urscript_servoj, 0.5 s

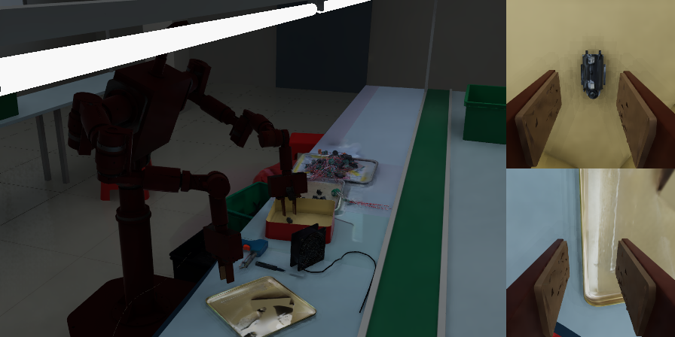R joints 7 47 6 -72 70 77 -24, 508 -477 53, 15 -11 -98, 80 -57 19, 27. L joints -4 110 -14 -32 -63 74 3, 543 46 37, 13 -15 -98, -80 -60 -2, 33. Camera 1024 -1678 861, -32 88 -34, 94 34 0
servoj([0.1148, 0.8156, 0.0967, -1.2562, 1.2221, 1.3372, -0.4107]) # right
rq_move(163) # right
servoj([-0.0780, 1.9174, -0.2416, -0.5606, -1.1055, 1.2947, 0.0445]) # left
rq_move(142) # left

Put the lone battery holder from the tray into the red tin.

rq_move(162) # right
servoj([-0.1782, 1.7459, -0.3310, -0.8240, -1.1348, 1.4921, 0.0160]) # left
rq_move(141) # left
